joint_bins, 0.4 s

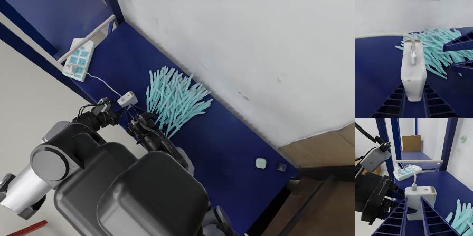R joints -25 -8 70 -91 -47 10 -122, 184 296 149, 14 98 -14, 99 -14 0, 27. L joints 54 17 10 -114 -52 -26 21, 188 342 80, 90 -12 -43, -13 -99 0, 29. Camera 147 -8 1126, 14 13 -98, 67 -74 0

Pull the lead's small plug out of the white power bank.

116 152 130 158 125 122 129 64 128 128 128 128 128 128 128 0
